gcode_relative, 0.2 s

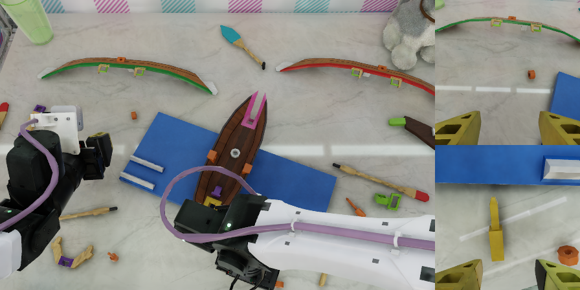R 125 -36 34, 1 -8 -100, -35 -94 7, 41. L 340 262 110, 86 -2 -51, 0 -100 6, 45. Camera 12 2 714, 46 3 -89, 1 -100 -2

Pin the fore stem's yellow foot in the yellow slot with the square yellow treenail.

T1 G91 G1 X2.3 Y-29.4 Z10.1 A-3.7 B2.5 C14.0 S55.6
T2 G91 G1 X-33.3 Y-31.6 Z7.4 A-0.2 B0.0 C-2.0 S34.3
